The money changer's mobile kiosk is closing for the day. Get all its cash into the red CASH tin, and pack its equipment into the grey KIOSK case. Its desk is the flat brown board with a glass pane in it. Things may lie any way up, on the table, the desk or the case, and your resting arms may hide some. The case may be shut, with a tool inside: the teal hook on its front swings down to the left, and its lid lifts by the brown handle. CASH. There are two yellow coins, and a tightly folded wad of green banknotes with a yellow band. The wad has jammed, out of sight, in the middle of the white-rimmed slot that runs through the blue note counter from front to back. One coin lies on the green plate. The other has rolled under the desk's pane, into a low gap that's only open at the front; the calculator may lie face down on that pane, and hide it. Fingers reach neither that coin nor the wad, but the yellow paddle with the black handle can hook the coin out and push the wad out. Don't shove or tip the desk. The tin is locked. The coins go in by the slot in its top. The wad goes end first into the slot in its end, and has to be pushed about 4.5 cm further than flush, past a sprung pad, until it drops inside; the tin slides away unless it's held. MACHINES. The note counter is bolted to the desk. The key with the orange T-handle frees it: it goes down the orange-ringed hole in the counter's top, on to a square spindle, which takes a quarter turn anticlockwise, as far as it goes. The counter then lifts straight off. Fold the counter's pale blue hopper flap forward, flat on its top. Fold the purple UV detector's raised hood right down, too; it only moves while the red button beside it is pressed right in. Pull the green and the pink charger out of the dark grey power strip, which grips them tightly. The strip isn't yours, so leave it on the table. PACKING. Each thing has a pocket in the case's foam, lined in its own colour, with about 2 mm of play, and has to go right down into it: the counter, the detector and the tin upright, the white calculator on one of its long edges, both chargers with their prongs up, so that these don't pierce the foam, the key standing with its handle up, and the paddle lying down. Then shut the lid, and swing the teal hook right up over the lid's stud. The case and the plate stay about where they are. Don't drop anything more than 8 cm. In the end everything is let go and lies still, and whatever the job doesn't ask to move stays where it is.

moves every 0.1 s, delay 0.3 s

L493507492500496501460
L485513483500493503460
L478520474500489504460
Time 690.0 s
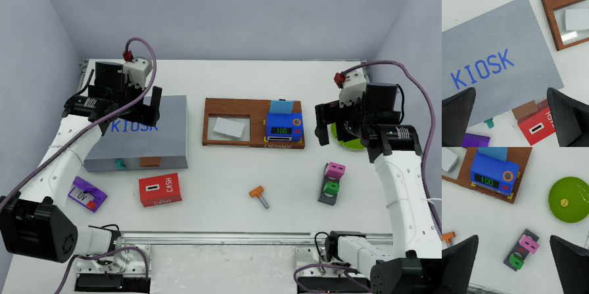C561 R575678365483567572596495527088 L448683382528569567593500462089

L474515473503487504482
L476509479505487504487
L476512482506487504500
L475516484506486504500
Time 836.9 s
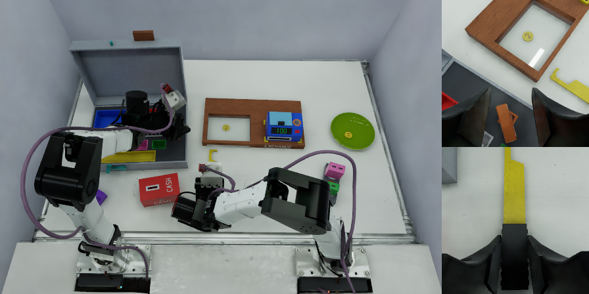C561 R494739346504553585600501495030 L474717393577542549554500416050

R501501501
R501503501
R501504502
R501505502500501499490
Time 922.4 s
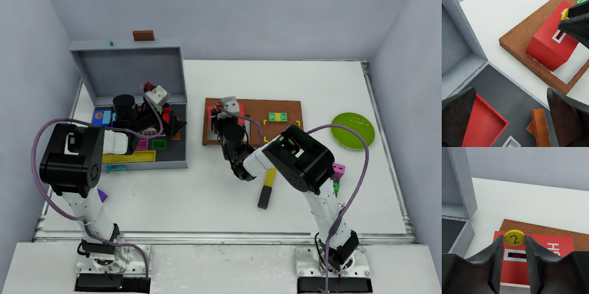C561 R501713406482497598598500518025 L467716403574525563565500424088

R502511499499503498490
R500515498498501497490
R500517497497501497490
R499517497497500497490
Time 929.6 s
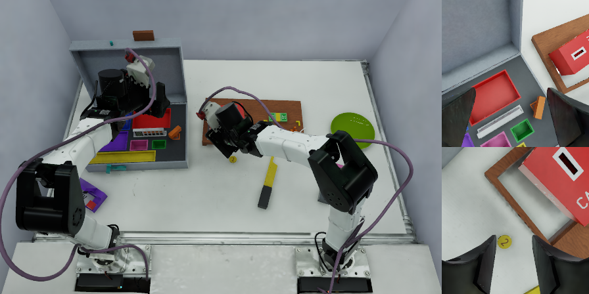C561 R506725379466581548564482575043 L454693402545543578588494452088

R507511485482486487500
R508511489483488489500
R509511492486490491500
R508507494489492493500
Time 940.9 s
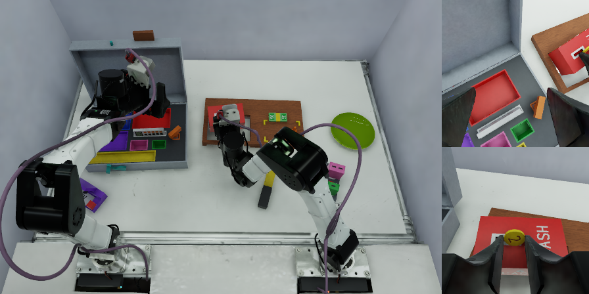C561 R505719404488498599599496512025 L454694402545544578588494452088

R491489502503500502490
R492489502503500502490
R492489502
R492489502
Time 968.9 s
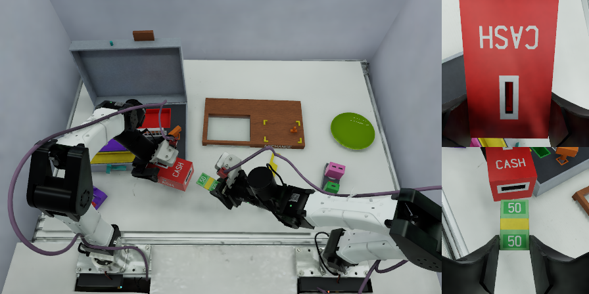C561 R496707335420538546549498587035 L458720351558578477464499407072

R502503500 L512484493498501491490
R502503500 L511484492498500491490
R502503500 L511484492498500491490
R501503500 L510485493498500492490
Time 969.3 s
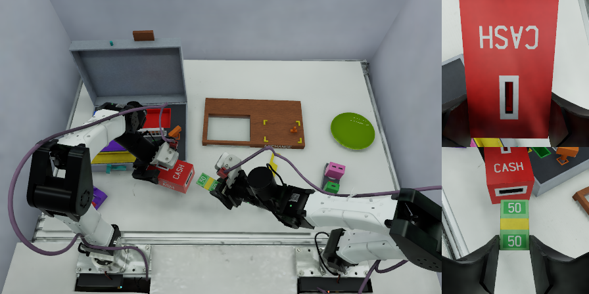C561 R496707335420538546549498587035 L459721350558578476463499407072

R501503500 L508487493498500494490
R501503500 L505490494498500496490
R501503500 L503493497498500497490
R501503500 L502496499
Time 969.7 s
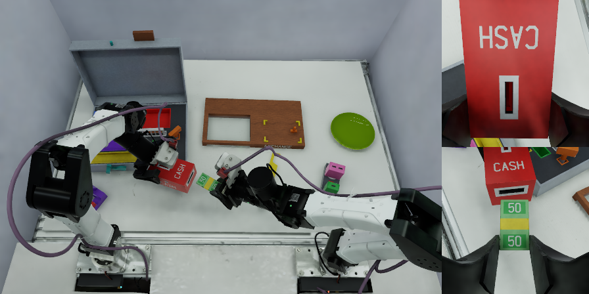C561 R496707335420538546549498587035 L461718349562574475463500407072

R501503500 L501498502
R501503500 L500499504
R501503500 L499500505
R501502500 L499501503
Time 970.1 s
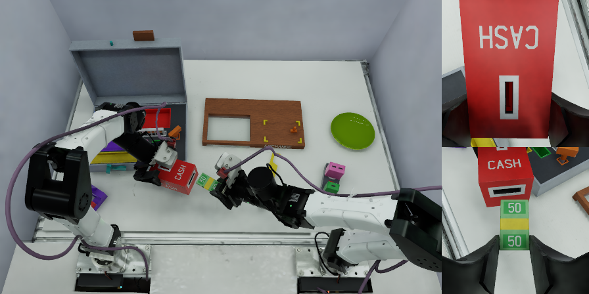C561 R496707335420538546549498587035 L461717347564572473462499407072

R501502500 L499502502
R501502500 L499502501
L499502501
L499502501
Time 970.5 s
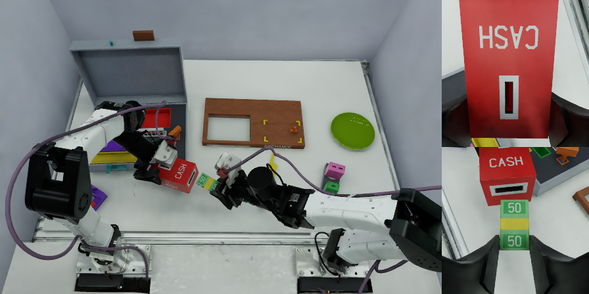C561 R496707335420539546549498587035 L462716348564572474462500407072

L499502501
L499502501
L499502501
R498500498499501499490 L499502501
R495501497
R493500496499501497490
R489497495
R488492499
R489491504
R490492507
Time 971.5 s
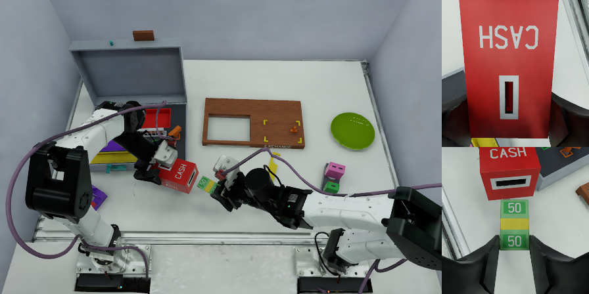C561 R495710334421543545548497587035 L462717348564572473462499407072

R492492506
R493491506
R495490505500502503490
R495490504500501503490
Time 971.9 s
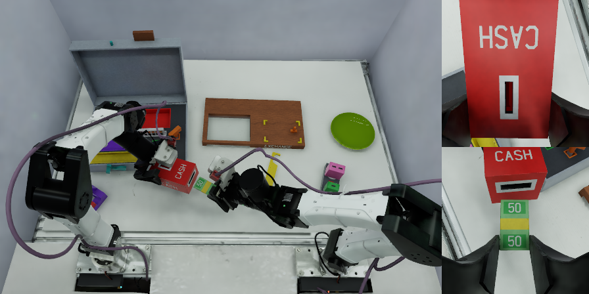C561 R493710334422544544548497588035 L462717348564572473462499407072

R495490503500501503490
R495490503500501503490
R496492503
R497495502
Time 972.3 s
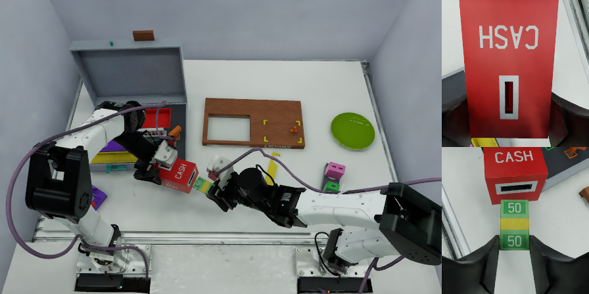C561 R493710334422544544548497588035 L462717348564572474462500407072

R499498501
hold
hold
R501501502
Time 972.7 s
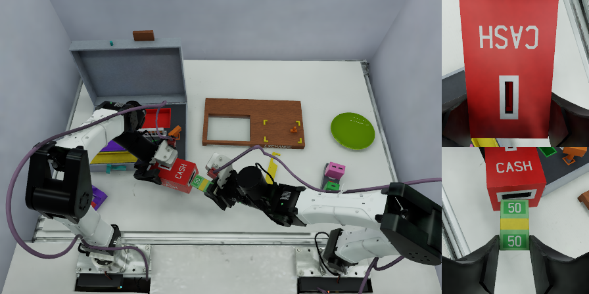C561 R492708335421542545549498587035 L462717348564572474462500407072

R501501504500501499490
R501501503
hold
hold
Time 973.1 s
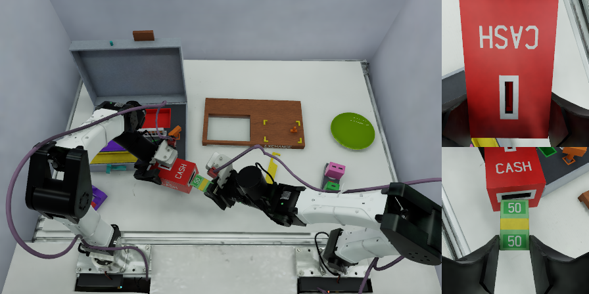C561 R492708335421542545549498587035 L462717348564572474462500407072

hold
hold
hold
hold
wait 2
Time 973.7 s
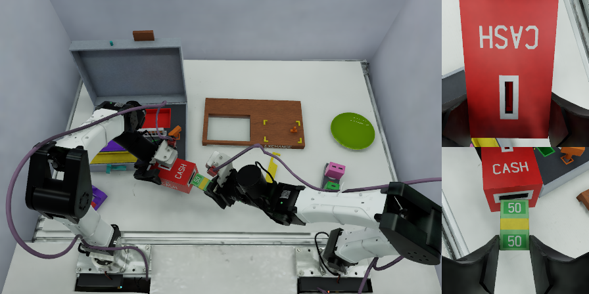C561 R492708336422543545550498587035 L462717348564572474462500407072

hold
L503500498500501500490
L505500497500502500490
L506500496500503500490
L507500495500503500490
L506500496
L504500497
L502500498
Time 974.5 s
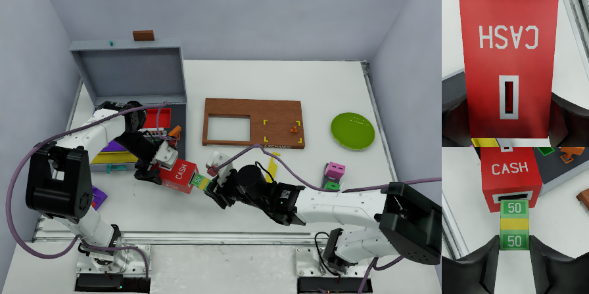C561 R492708336422543546550498587035 L463717348564572473461500408072

L502500498
L501500498
L501500498
L501500498
L501500498
L501500498
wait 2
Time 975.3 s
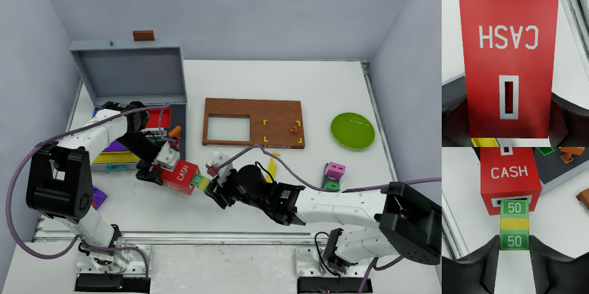C561 R492708336422543546550498587035 L463717347563572472459500409072

hold
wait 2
R498501497500502500490
R497503494499504500490
R496503494499504500490
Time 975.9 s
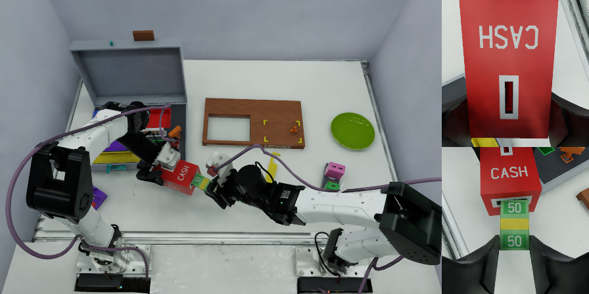C561 R492708336422543546550498587035 L464717347563572472460500409072

R495503492499503500490
R495501494
R495500493497501499490
R495499494496500498490
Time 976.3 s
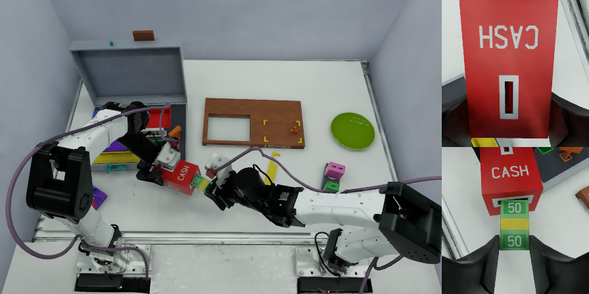C561 R492708335424543548552497585035 L463717347563572472460500409072

R496499495495499496490
R495498497495496495490
R495499499494492495490
R495499502494491495490
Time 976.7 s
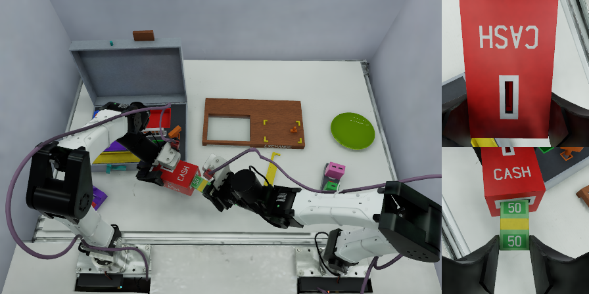C561 R491708334425546548553496585035 L463717347563572472460500409072

R494498502494489496490
R495499500496490497490
R496498500496491496490
R496498500496492496490
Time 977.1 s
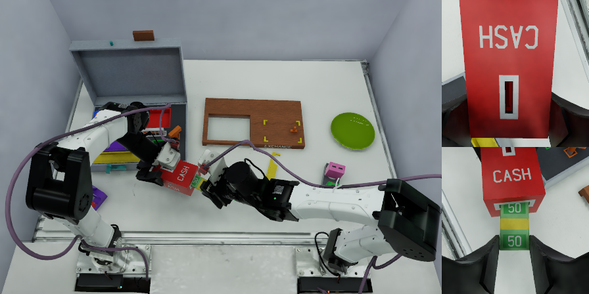C561 R490707336426552543549498587035 L463717347563573472460500409072

R496499500497493496490
R497499498498495498490
R499500497499496499490
R499500497499497500490
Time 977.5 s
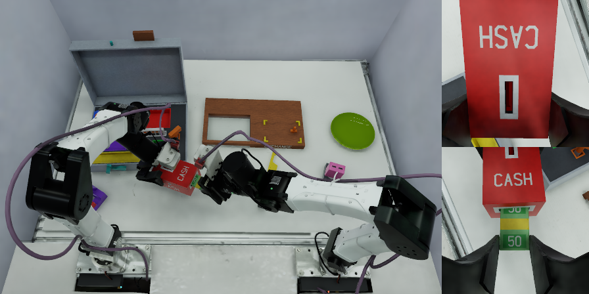C561 R489707337426556537544499590035 L463717347563573472460500409072

R499500497
R499500498
R500500498
R499500498
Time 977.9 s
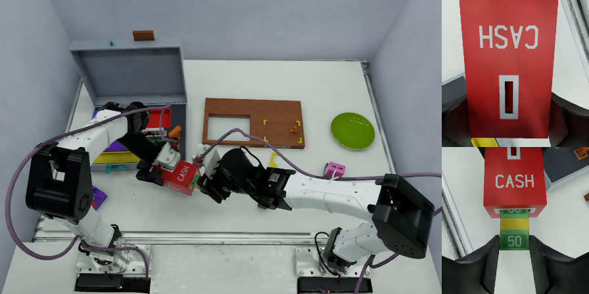C561 R489707337426557535542499591035 L463717347563573472460500409072

R499500498
R499500498
hold
hold
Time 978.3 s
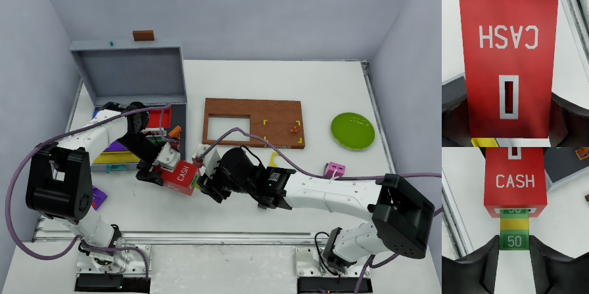C561 R489707337425557534541499591035 L463717347563573472460500409072

R497500500
R494500501
R491500502499499499490
R490500503
R493500503
R493501502
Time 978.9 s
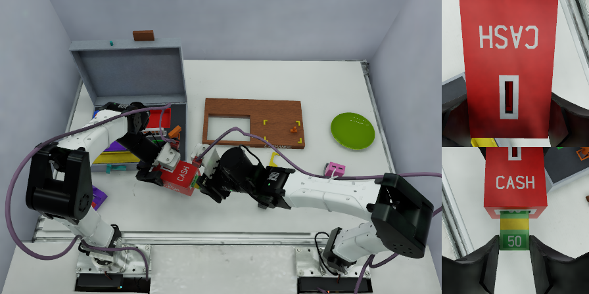C561 R488707337425557534541500591035 L463717347563572472460500409072

R493501502
R493500502
R493500504500501499490
R492500505
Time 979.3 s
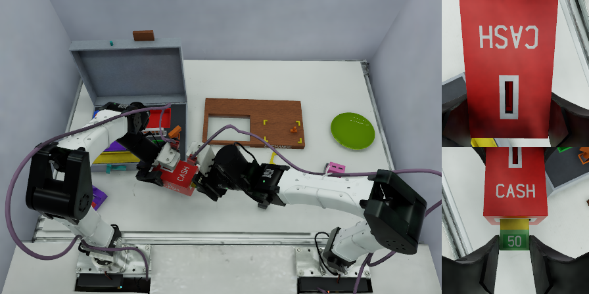C561 R485707338426558533540500592035 L463717347563572472460499409072

R492500504
R493499504
R495498503 L502498499
R495498503 L502498499
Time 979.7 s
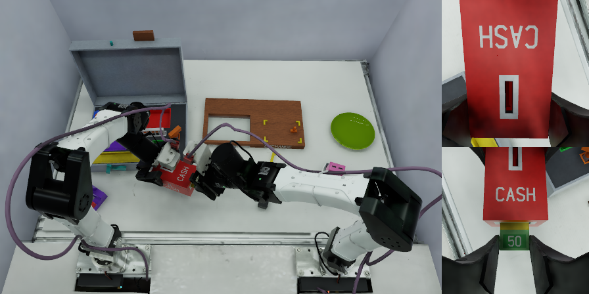C561 R484708339427561532540500592035 L463717347562573472459500409072

R495498503 L502498499
R495498503 L502498499
R495498503 L502498499
R495498503 L502498499
R496498502 L503498499
R496497502 L503498498
R497497501 L503498498
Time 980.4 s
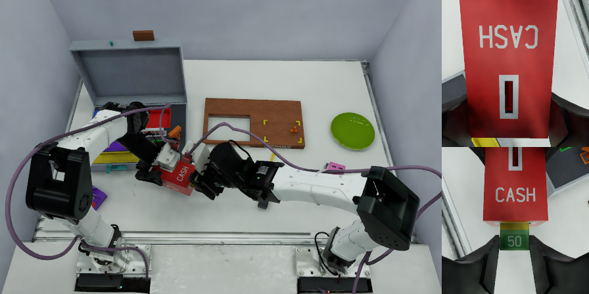C561 R484708339427561532541500591035 L463717347562574473459500409072

R497497501 L502498498
R498497500 L502498498
R498497500 L502498498
R498497500 L502498498
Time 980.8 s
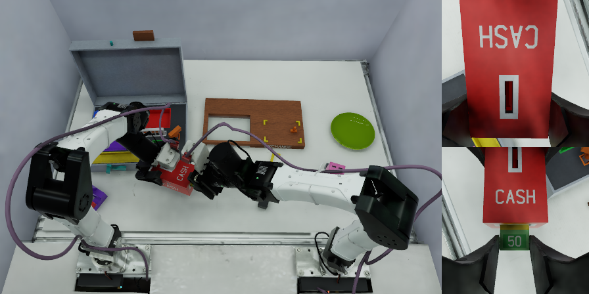C561 R484708339427560533541500591035 L463717348562574473459501409072

R498497500 L502498498
R498497500 L502498498
R498497500 L502498498
R499498500 L502498498
R499498500 L502499498
L501499499
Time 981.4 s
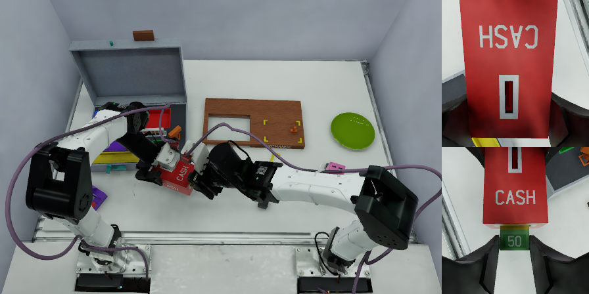C561 R483708339427560533541499591035 L463717347562573473459501409072

L498501501
R502501499 L496503502501501503490
R502501500 L496503503502501503490
R502501500499499499515 L496503502501501503490
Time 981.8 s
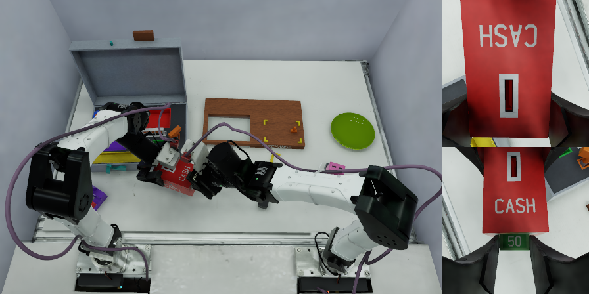C561 R483707340426558534541499591035 L464716346565571471460500408072

R502501500499499499515 L496502502501501503490
R502501499499499499513 L496502503502501503490
R502501500 L496503504502501503490
R502501500 L497503505503501503490
